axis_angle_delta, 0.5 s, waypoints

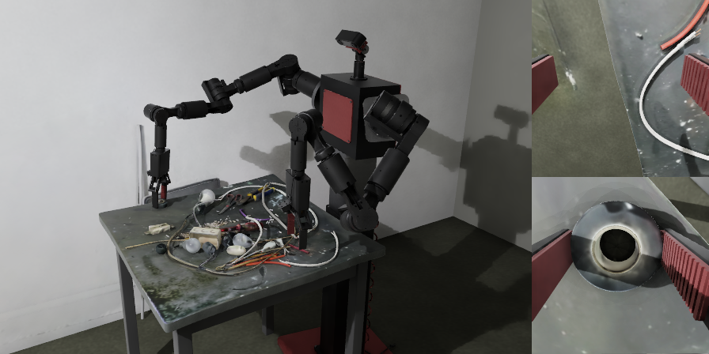R 674 -247 26, 8 -1 -100, -60 -80 -4, 63. L 372 453 132, -1 -3 -100, -3 -100 3, 86. Camera 939 1739 850, -32 -88 -34, -94 34 0

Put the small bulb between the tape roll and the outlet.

right rotation: 0.11 -0.90 -0.42 0.2; gripper: 7.6
left position: 0.0 0.0 0.0
